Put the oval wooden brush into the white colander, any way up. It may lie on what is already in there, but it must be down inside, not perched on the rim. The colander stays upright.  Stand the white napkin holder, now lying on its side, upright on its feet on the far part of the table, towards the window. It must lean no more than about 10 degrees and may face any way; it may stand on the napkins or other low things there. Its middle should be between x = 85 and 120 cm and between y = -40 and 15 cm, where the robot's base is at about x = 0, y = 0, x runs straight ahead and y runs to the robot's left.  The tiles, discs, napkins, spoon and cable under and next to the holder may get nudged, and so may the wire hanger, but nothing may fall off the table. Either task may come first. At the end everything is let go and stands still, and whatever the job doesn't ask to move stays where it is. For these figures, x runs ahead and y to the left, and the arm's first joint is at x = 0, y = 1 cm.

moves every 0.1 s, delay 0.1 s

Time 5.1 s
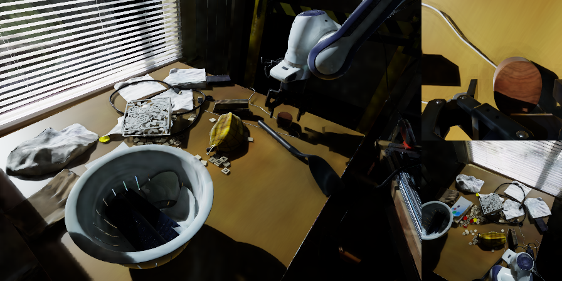C541 R565634434499600499598501482088e628484387

hold
R502499500
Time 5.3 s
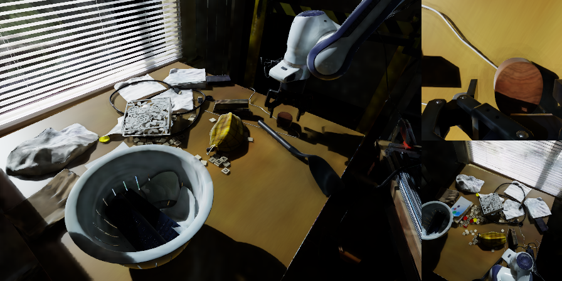C541 R565634434499600500598500482088e627484387

R503499500
R503499500
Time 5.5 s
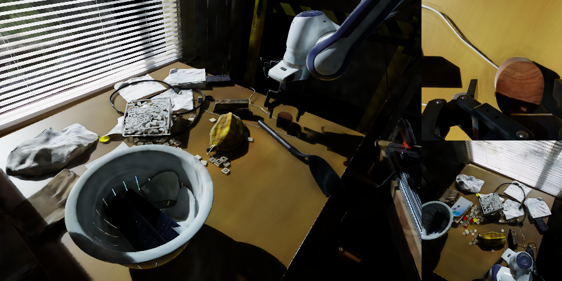C541 R565634434500600500598500481088e627484387

R503498500
R502498500
